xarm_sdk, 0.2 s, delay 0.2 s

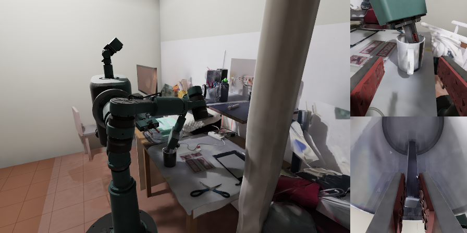R 286 13 90, -34 16 -93, -41 -91 -1, 10. L 258 187 152, 24 -95 -21, -97 -24 1, 46. Camera -37 -916 680, 35 87 -34, 93 -37 0
right.set_servo_cartesian([285.6, 12.7, 89.7, -179.5, 22.0, -23.8])
right.set_gripper_position(102)
left.set_servo_cartesian([257.6, 186.8, 151.6, 178.2, -77.7, -74.1])
left.set_gripper_position(458)

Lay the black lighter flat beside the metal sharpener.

right.set_servo_cartesian([284.0, 12.3, 143.5, -179.5, 22.0, -23.7])
right.set_gripper_position(0)
left.set_servo_cartesian([257.7, 186.8, 151.6, 178.3, -77.7, -74.2])
left.set_gripper_position(454)
